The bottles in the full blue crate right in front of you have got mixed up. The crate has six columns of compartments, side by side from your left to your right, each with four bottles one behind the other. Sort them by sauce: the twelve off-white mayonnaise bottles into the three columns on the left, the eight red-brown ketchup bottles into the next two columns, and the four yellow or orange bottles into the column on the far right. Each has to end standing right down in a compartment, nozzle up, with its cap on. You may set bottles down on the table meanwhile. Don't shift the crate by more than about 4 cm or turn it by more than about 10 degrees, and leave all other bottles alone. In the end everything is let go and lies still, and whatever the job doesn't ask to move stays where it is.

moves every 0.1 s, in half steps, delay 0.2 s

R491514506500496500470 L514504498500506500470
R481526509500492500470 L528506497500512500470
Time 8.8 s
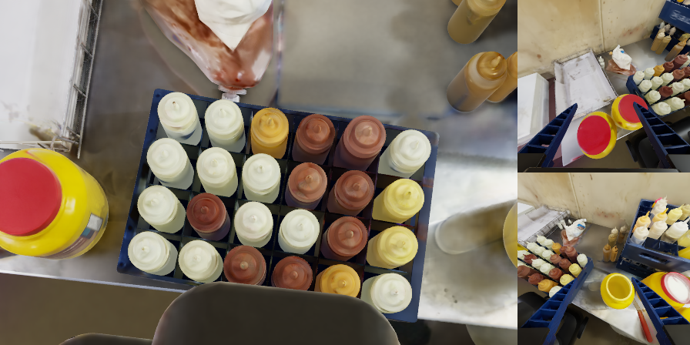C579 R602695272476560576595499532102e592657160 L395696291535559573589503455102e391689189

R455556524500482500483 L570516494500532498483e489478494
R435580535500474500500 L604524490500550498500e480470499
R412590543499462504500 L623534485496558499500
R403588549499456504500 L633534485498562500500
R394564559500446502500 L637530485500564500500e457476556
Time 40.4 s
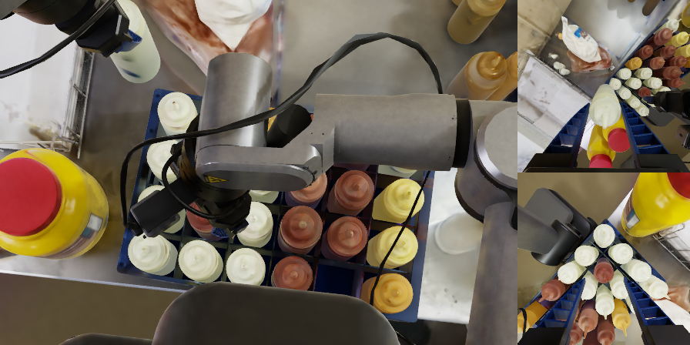C579 R480741285479597485442500581072e557660282 L460694332521597515558500419054e400631276

R503570495
R503558493
R501538496500500500491
R499524496500500500491
R498512498500500500472
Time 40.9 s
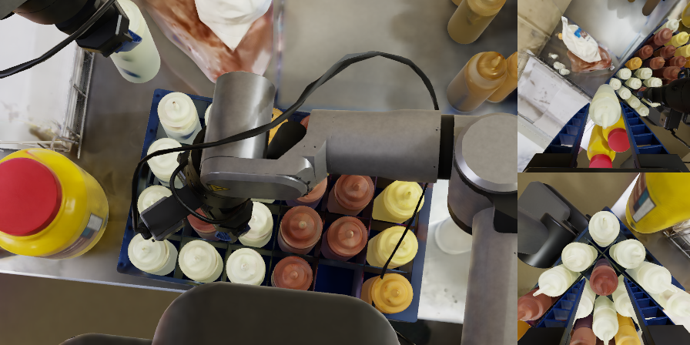C579 R481755285479597485442500581066e556667281 L460694332521597515558500419054e400631276

R500506498498500500476
R500502498500500500487
R500502498500500500487
R500502498500500500487
hold
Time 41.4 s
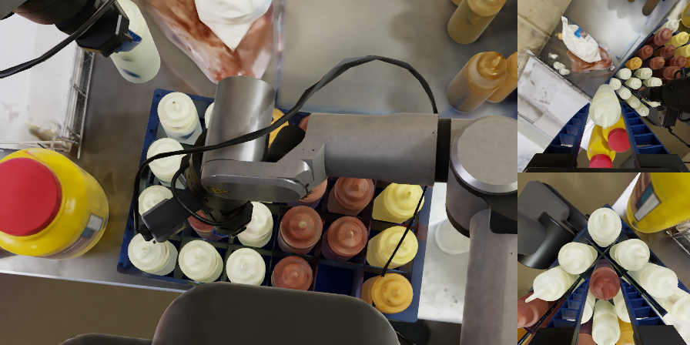C579 R481756285479597485442500581055e556667281 L460694332521597515558500419054e400631276

hold
R500486500
R502470500
R498428502
R496394503
R493372507
R495364507
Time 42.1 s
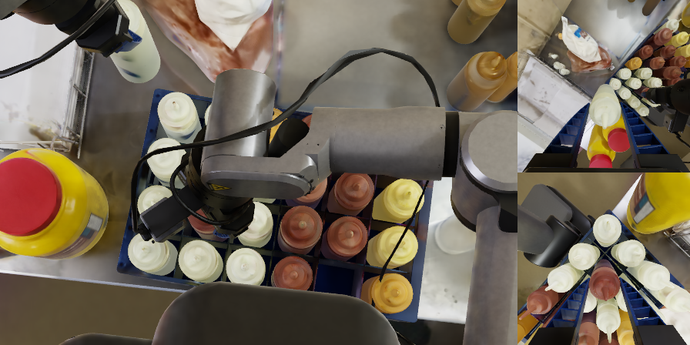C579 R481744284479597484442501582055e557661282 L460694332521597515558500419054e400631276

R497360507
R499362506e501404496
R519366495e522402488
R542370487
R577410467
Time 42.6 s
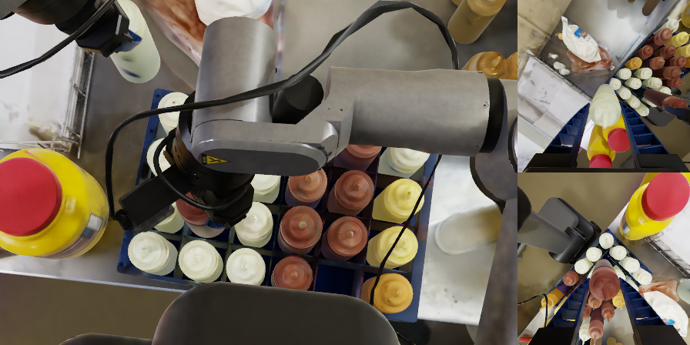C579 R484707282479596484442501581055e565641280 L460694332521597515558500419054e400631276

R599446453
R616478442e614464442
R616492442e616466428
R616502444
R612506442
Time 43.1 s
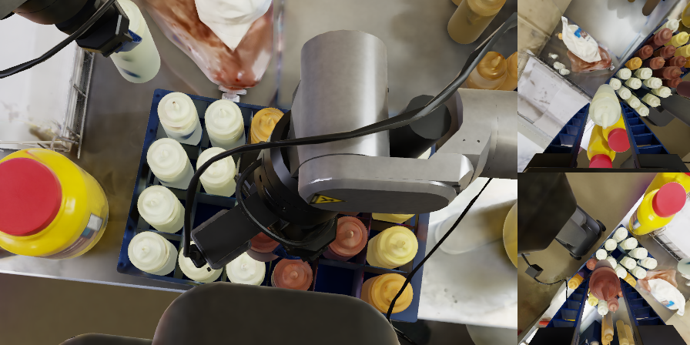C579 R508697270479597485442500581055e584632270 L460694332521597515558500419054e400631276

R588540455
R567572466
R540594475
R520604484
R506590487
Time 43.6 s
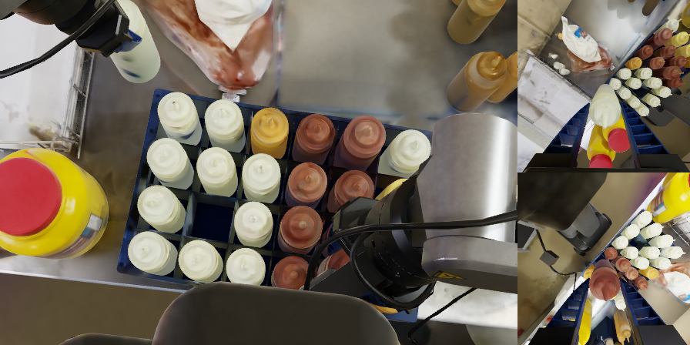C579 R528710261479597487442498581055e603634254 L460694332521597515558500419054e400631276

R502572486
R499548492
R499530492
R498512498
hold
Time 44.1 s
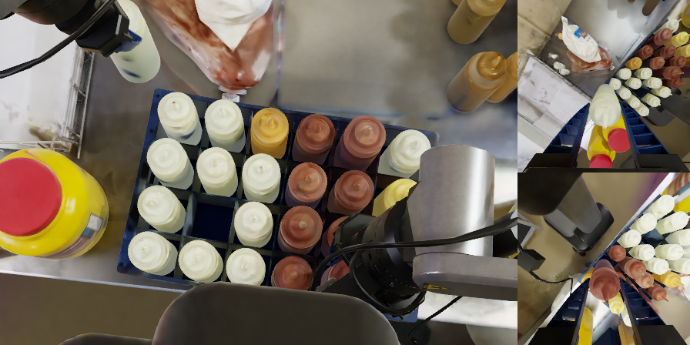C579 R529727259479597485442500581055e604642255 L460694332521597515558500419054e400631276

hold
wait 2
R498510500
R498522500
R500532498
R500536498
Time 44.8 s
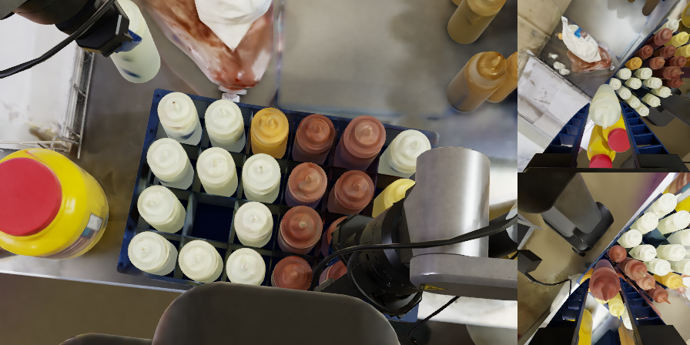C579 R528730260479597486442499581055e604644256 L460694332521597515558500419054e400631276

R502552498
R501564496
R501574492
R501580494
R501568494
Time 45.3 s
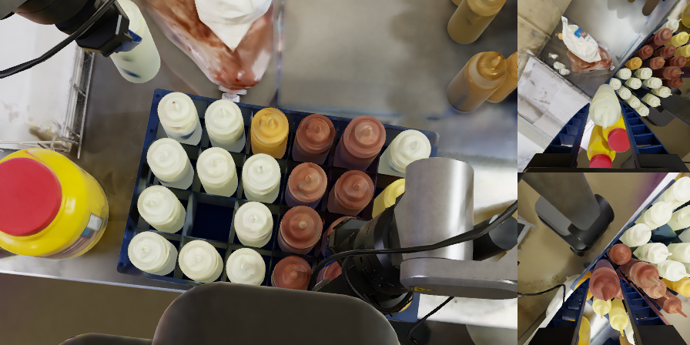C579 R528744260479597486442499581055e603652257 L460694332521597515558500419054e400631276

R501552494e497550496
R499532494e499538494
R499520494
R500510500500500500519
R500506500500500500519
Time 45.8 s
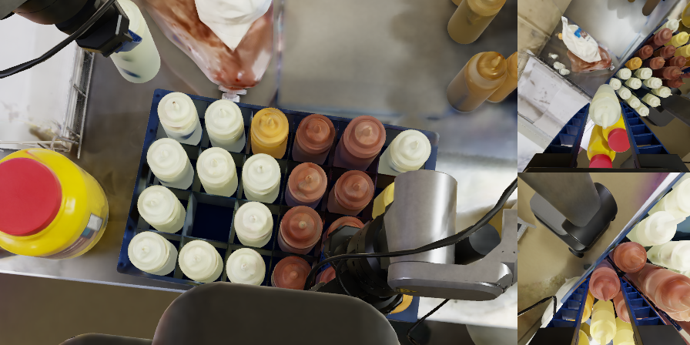C579 R528756259479597485442500582057e602662257 L460694332521597515558500419054e400631276

R500504500500498500513
hold
hold
hold
hold
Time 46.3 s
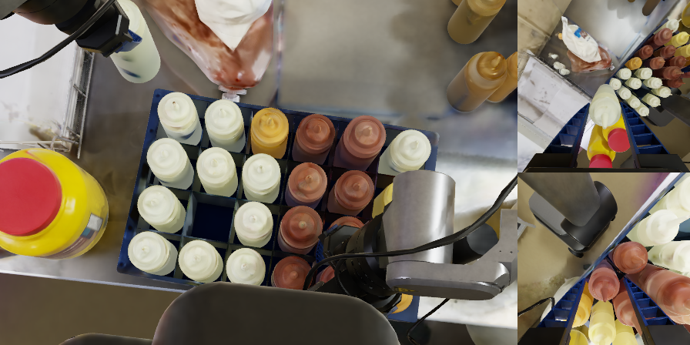C579 R528756260479597485442500581072e602661257 L460694332521597515558500419054e400631276

R502482498
R502464498
R504428510
R507402515
R523426553
R540460580
R557484608e510492486
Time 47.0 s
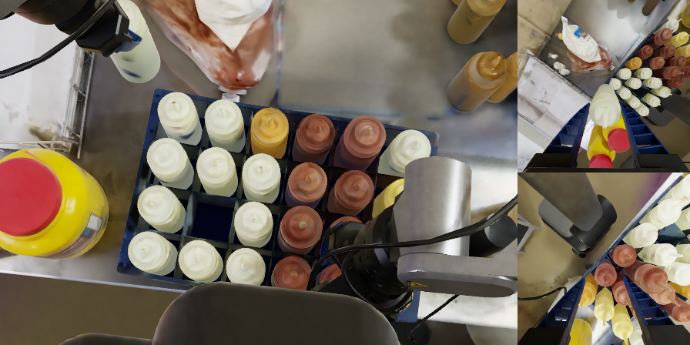C579 R530740262478596483440500580072e604653256 L460694332521597515558500419054e400631276

R566494625e504506497
R570500628500506498500
R568500626
R561498618
R557498608
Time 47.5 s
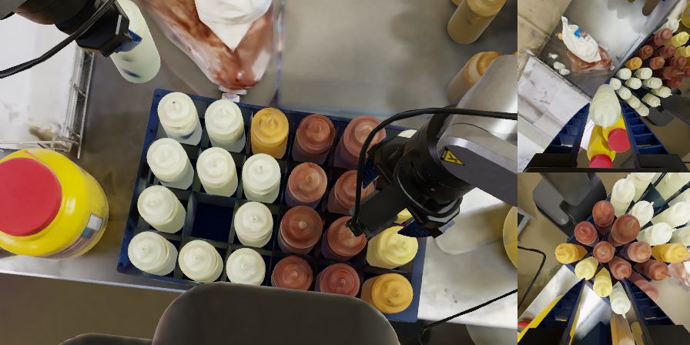C579 R546738291479597484440501580072e604652257 L460694332521597515558500419054e400631276

R539498576
R523496549
R508496521
R503498508e498488502
Re500488500
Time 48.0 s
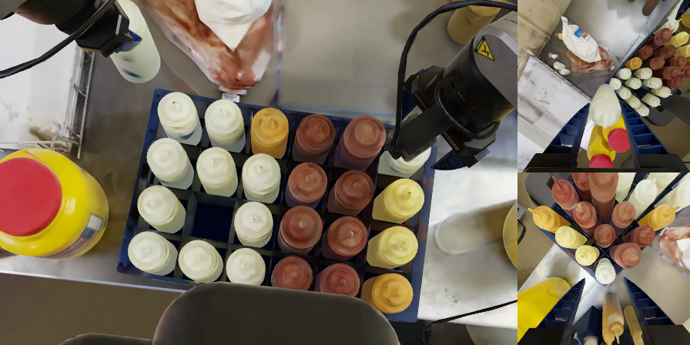C579 R555738308479597485442500581072e599653262 L460694332521597515558500419054e400631276

R505498503
R502496502
hold
hold
hold
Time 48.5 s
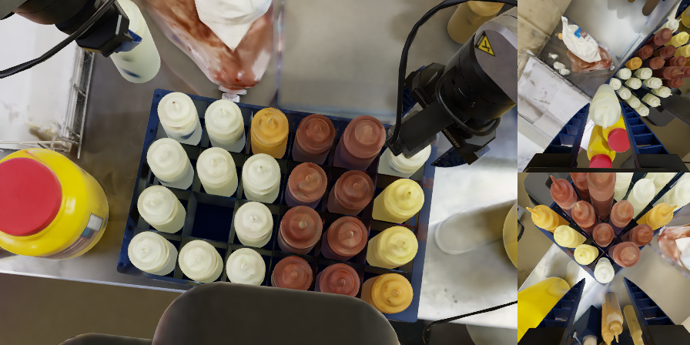C579 R555738308479597485442500581072e598654263 L460694332521597515558500419054e400631276

hold
R500512500
R500526500
R500554500
R500572498
R499570494
R499558496
R500538498500500502491
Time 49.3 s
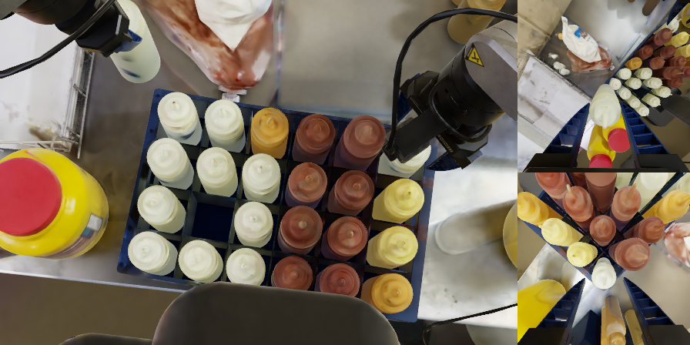C579 R555750308479597485442500581072e597657264 L460694332521597515558500419054e400631276

R500526498500500500491
R500514500500500500472e495496505
R498506500500500500476e497492505
R502500502500500500486
R500500502500500500486
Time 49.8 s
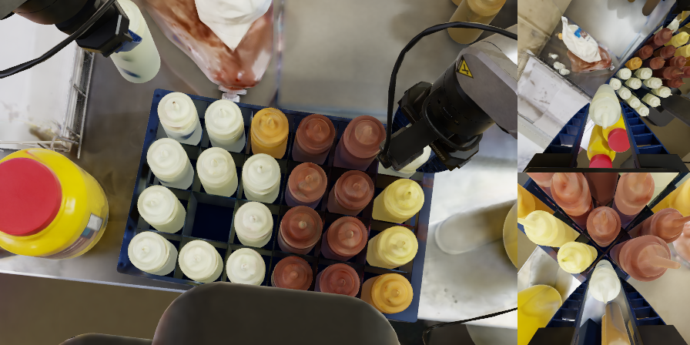C579 R555756308479597485441500581055e596660264 L460694332521597515558500419054e400631276

R500500502500500500486
hold
hold
R500484500
R500468500
R499426504
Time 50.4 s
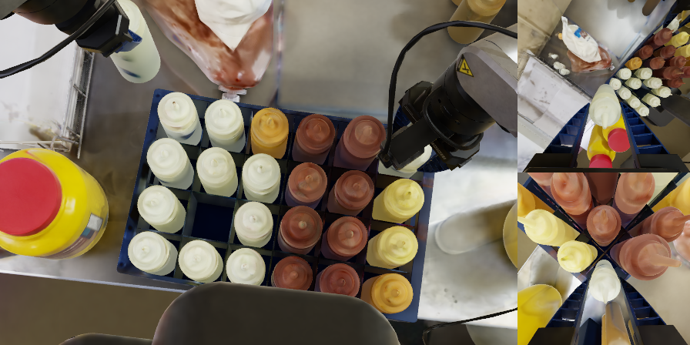C579 R555755308479597484441501581056e596658264 L460694332521597515558500419054e400631276

R497392505
R497370509
R499364506
R499362508
R497362509
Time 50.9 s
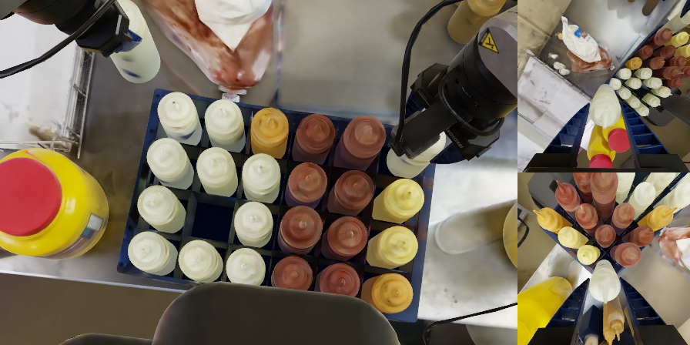C579 R556730307479596483442502581056e598646262 L460694332521597515558500419054e400631276

R493368507
R489372506
R467412495
R443450487
R401482468
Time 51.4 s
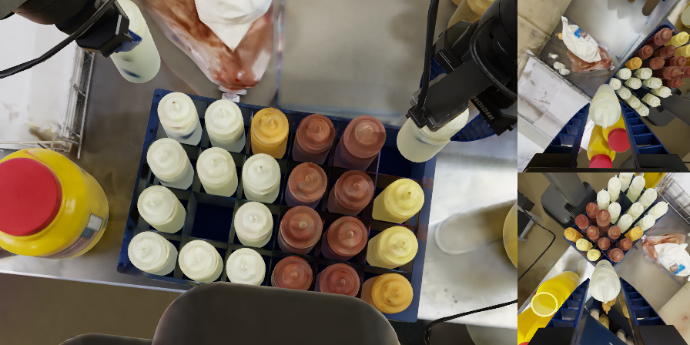C579 R552699307479597485442500582056e595630261 L460694332521597515558500419054e400631276

R378492462e461470519
R369496457e451468524
R377498458
R373498457
R371496457
